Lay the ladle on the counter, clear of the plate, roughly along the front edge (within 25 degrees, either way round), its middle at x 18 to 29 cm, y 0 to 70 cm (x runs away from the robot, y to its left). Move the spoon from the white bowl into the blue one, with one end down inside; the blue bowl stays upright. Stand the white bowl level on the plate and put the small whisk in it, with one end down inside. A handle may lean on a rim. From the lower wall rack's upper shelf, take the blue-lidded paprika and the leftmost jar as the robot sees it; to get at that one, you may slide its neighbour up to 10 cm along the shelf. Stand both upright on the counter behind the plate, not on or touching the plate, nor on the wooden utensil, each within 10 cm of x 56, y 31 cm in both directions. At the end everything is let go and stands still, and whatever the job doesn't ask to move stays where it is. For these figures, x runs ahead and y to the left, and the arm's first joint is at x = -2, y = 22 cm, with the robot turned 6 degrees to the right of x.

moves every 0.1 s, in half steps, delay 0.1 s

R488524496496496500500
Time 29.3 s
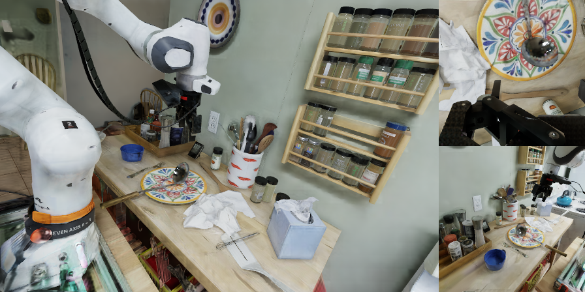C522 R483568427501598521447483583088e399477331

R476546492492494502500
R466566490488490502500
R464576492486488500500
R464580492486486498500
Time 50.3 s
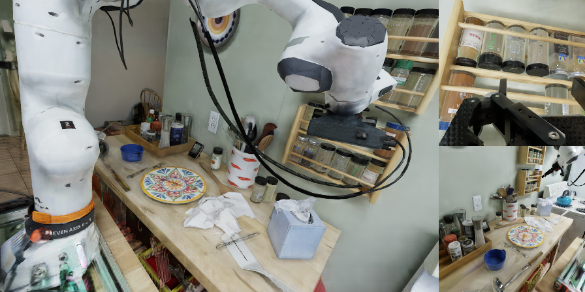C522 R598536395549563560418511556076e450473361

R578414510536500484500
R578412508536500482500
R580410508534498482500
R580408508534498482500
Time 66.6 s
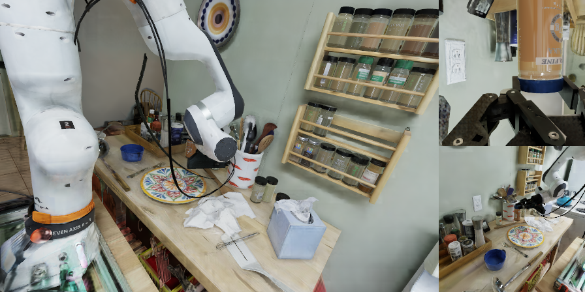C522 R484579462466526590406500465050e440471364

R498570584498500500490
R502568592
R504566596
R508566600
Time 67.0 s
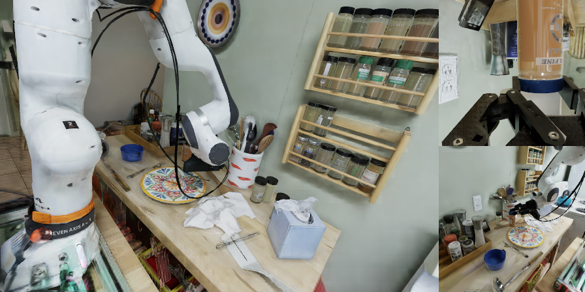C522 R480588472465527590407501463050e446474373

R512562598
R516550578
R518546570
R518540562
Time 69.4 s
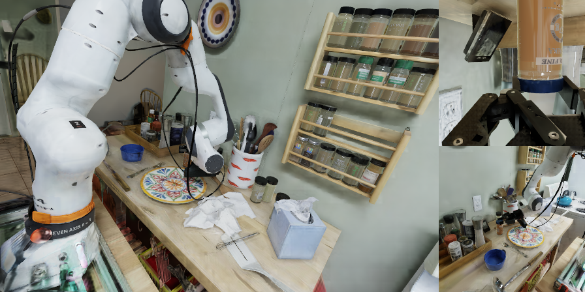C522 R481605491466526590407500464050e457485392

hold
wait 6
R498500498498500500526
R498500498498500500526
R498500498498498500526
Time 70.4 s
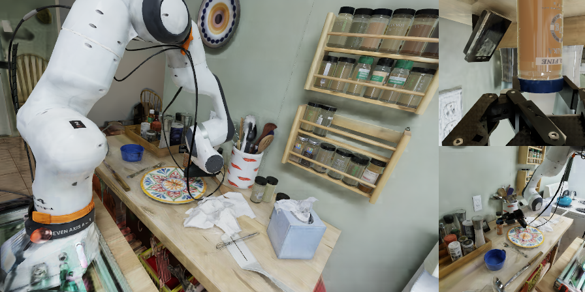C522 R481605491466526590407500464057e457485393

R498500498500500500519
R510492472500500498509
R522484444
R528462416
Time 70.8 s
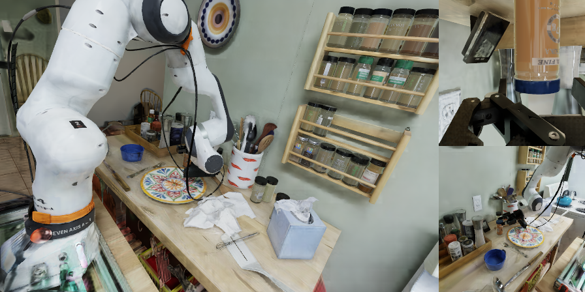C522 R481606490466527590406500465076e456484391

R526436398
R522402384
R515380376
R515366374
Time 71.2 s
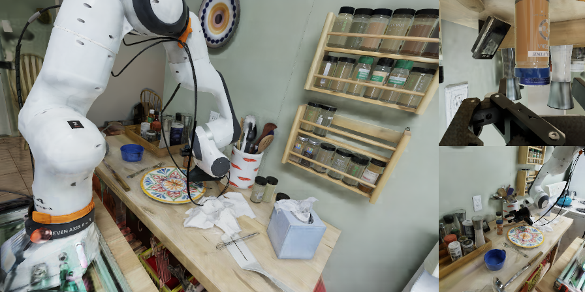C522 R487600475466528590407500464076e454480383

R504392408
R506392410
R516394414504500502500
R532386406504502502500
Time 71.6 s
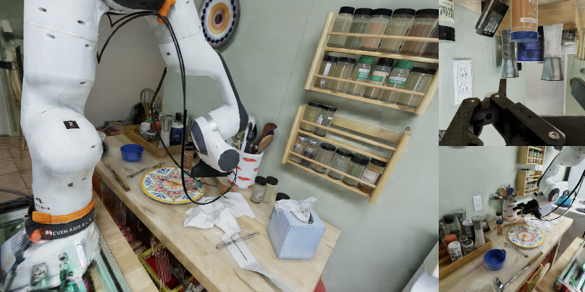C522 R490586462466527590406500465076e447473370

R558378402504504500500
R570374404506506500500
R576374408506506500500
R582378412504506500500
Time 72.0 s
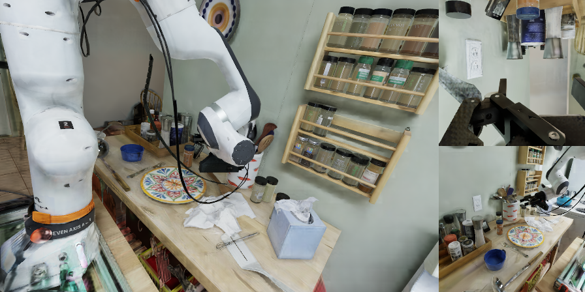C522 R501570449469525592405500469076e440470360

R584384420504504500500
R586390424502504500500
R588400430502504500500
R588410434
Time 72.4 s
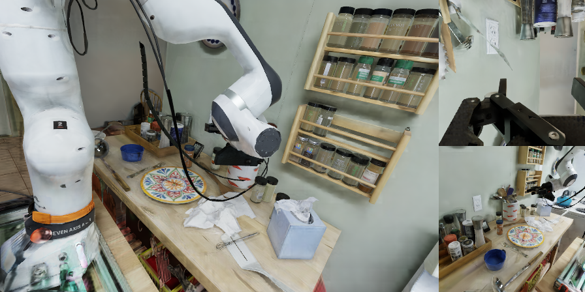C522 R514554438474523594404500473076e436470354

R588420440502502500500
R590428446500502500500
R592442454500502500500
R592454460498502500500
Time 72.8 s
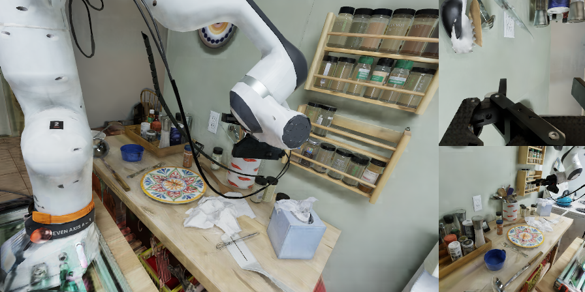C522 R527542430478521595403500478076e438470353

R570472470
R572476476498498500500
R578476478500500500500
R590472476
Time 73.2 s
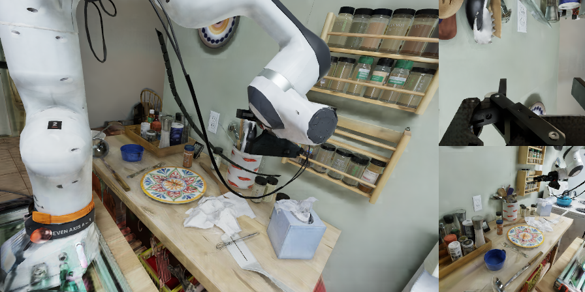C522 R537538427480522596402500480076e443471355

R600470476502504500500
R604468476
R606468478502504500500
R606468480504504500500
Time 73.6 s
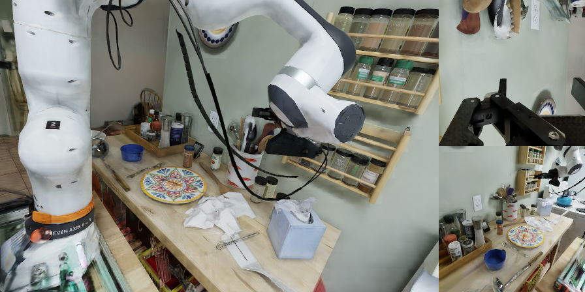C522 R549534423483522596401500483076e450473359

R606470480504504500500
R604470478504504500500
R604470478
R604470478502502500500
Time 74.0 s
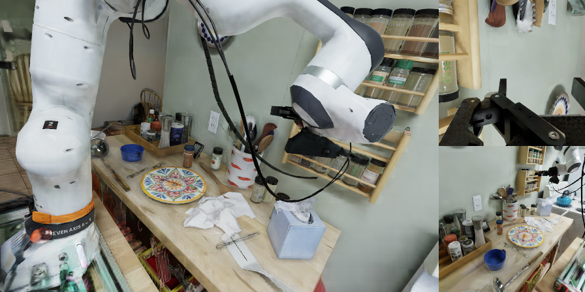C522 R563530421488520597401500487076e459476362

R606470478502502500500
R606470476502504500500
R604470476
R604470476502502500500
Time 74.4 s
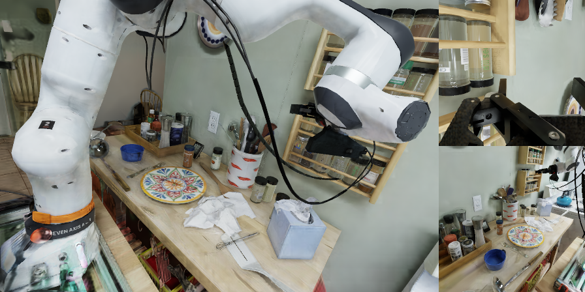C522 R577526418492520598400500491076e468481364

R604470476502502500500
R604472476502502500500
R600472476502502500500
R576480482
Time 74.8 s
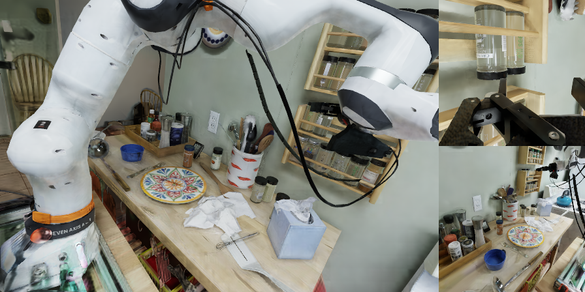C522 R590522416496519598400500496076e476487364

R568482488502498500500
R560484494504498500500
R554484496
R540488506
